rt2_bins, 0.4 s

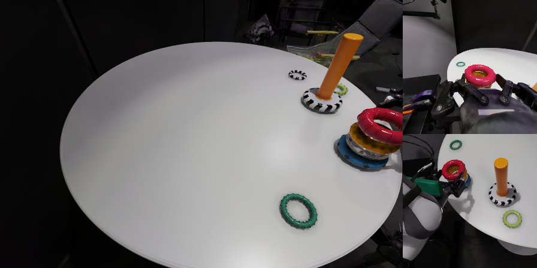R 379 53 98, 23 94 -25, 97 -24 0, 87. Camera 282 515 359, 63 -28 -72, -42 -91 -1

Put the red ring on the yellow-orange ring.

0 127 128 128 128 128 128 51
